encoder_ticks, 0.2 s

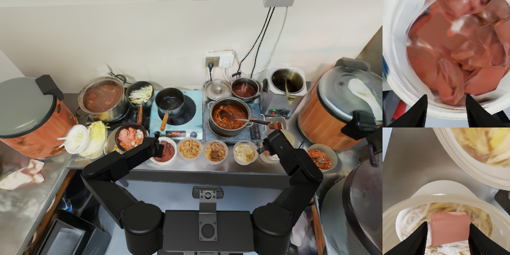R joints -53 40 64 -59 63 71 -38, 486 -389 73, 1 1 -100, 88 47 2, 45. L joints 54 -44 -82 89 81 37 -65, 434 259 102, 2 -5 -100, -12 -99 5, 43. Camera -86 38 1331, 50 2 -87, 2 -100 -1
1449,2498,2781,1381,2762,2853,1619,45,2665,1543,1119,3063,2971,2466,1306,43

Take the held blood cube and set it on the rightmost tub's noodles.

1449,2498,2781,1381,2762,2853,1619,45,2656,1559,1158,3019,3025,2512,1293,44
